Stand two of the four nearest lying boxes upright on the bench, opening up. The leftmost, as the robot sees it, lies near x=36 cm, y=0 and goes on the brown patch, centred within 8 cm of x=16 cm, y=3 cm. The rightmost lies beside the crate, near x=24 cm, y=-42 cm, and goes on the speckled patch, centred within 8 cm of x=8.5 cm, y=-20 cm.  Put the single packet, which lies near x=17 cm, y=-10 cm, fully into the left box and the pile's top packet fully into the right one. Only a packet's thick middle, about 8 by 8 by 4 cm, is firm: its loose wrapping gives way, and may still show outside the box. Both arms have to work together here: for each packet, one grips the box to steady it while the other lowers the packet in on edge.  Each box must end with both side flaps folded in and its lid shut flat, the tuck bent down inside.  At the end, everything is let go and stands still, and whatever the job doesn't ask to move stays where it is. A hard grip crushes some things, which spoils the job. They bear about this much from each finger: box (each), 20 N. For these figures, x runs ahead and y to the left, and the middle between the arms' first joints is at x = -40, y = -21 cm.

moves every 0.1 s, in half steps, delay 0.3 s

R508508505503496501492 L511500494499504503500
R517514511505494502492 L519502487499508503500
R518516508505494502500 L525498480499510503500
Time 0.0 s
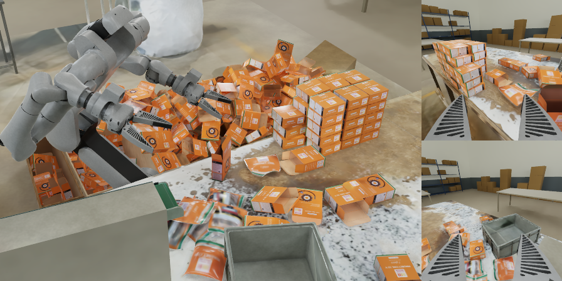C534 R463707567587536466462503407119e346740593 L517768709588537469466502406119e364712762

R520516508506494504500e487484494 L527500482497510503500
R512508504e480482499 L519496487498506501500
R511512507503496503491 L518498485498506501500
R515516507503494503491 L520502484499508503500
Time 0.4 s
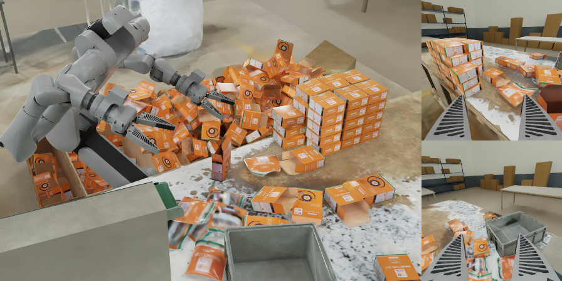C534 R466710569588538471466506406110e346740592 L520768707585539465461501408119e367717764

R521516510505494502500 L525500482497510503500e545542524
R521516510506494504500e490482491 L527500482497510503500e549542525
R511510502e483480495 L517500488501508502500
R511514507503496503491 L517500488501508502500
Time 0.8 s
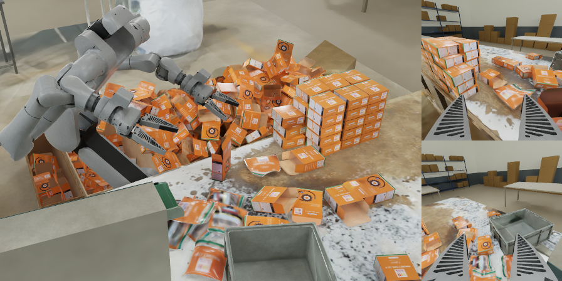C534 R469713571588541476470508405100e345737590 L524768704583540460457499410119e373724766

R516516509503494503491 L522502484499508504500
R521516510505494502500 L525500482498510505500
R521516510506494504500e494480483 L527500482497510503500
R512508504e488478490 L517500488498506501500
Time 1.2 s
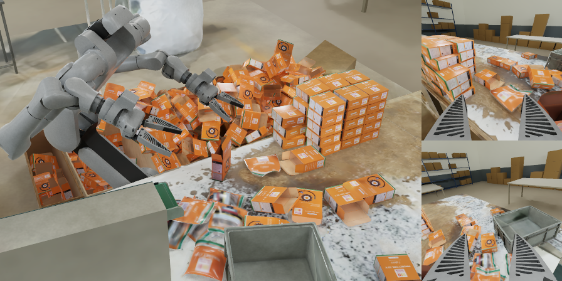C534 R472716573588544479473510404096e344735588 L527768702580541456453497412119e379730769

R513512506503496503491 L517500488501506502500
R518516508503494503491 L520502486499508504500
R520516508504494505500 L526500484499510503500
R521514510504494505500e501478478 L528500483499510503500e558518519
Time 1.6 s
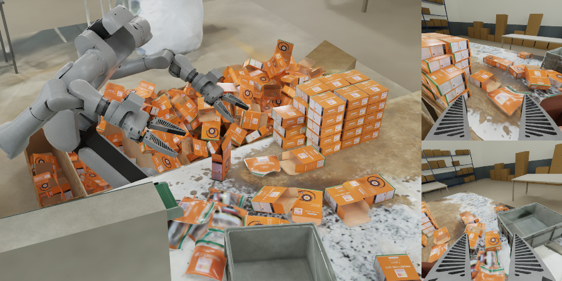C534 R476719575587546485477512403088e344732585 L532769699576543451447495415119e389737770

R512510504 L517500489499506503500e540508517
R513512506503496503500 L519500493501506502500
R518516508505496502500 L522502490501508504500
R521516510503496503500 L527502486501510504500
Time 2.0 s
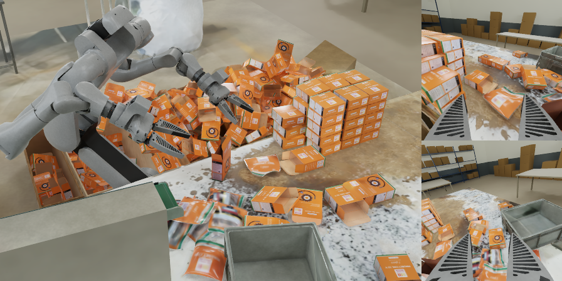C534 R480722577586549490481514403081e345730581 L536769695571544445442493419119e399741773

R521516510503496503500 L528500483499510503500
R513510502 L518500491
R513508502503498501500 L518500491501504502500
R517512506504498501500 L521502488501508504500
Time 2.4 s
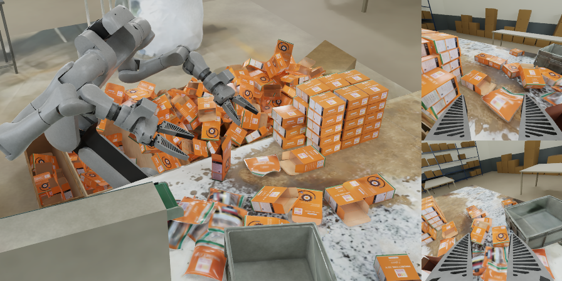C534 R482725580586551494483516403081e346729579 L539770694567546442439492422119e407743775

R521514510504496501500 L526500484499510504500
R522514509503496501500e508490486 L526500484499510504500
R516506503e502488489 L517500489501506502500
R513510506503500501500 L516500490501506504500e540488517
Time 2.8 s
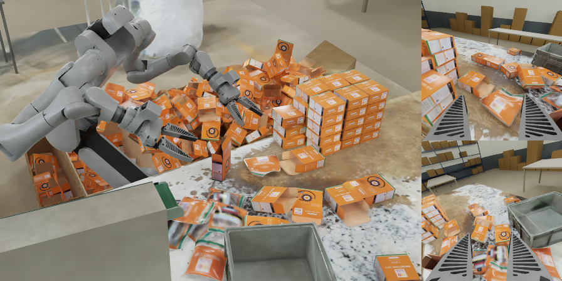C534 R486728582585553498486519403081e348728577 L544770691563547439435490425119e417745777

R516516509505500502500 L519504487502508506500e552484519
R519518510 L529506492505508502500
R520516508504500501500 L529504487503508503500
R513508506 L517500489
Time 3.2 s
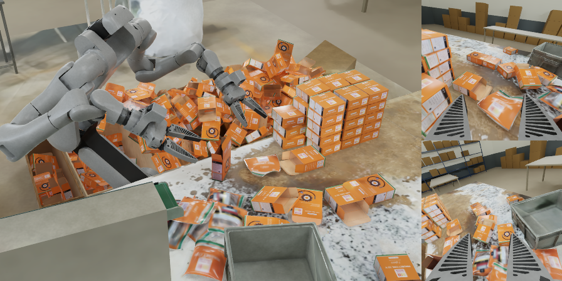C534 R489731584584554501487521403081e349727575 L548770688558549435431488429119e426744779

R514506503 L516500492503504503500
R518512508504502499500 L519506487504508505500e549474516
R521514510 L526504489503508503500e556466520
R521512511503502497500 L534502494505506502500
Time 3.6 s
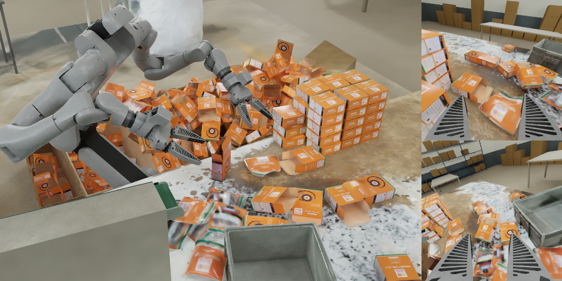C534 R492734586584554502487524404081e350727574 L552771687555552434428488431119e436742781

R515504507 L521498494
R513504506503502497500 L521498494503506501500
R518512508 L519506489503508503500
R519512512504504499500 L529502492505506502500
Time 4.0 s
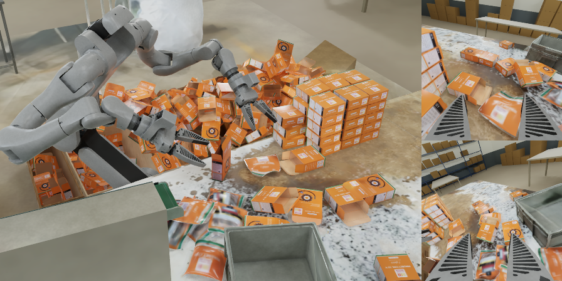C534 R495737588584554503487527405081e351728575 L557772684550555433425488435119e446737783

R521510511505504496500 L531500493505506502500e557458509
R515504505e505514507 L522500496505504502500e539460513
R514504508503502497500 L529500502506504500500
R517510511504506494500 L528502494507506502500
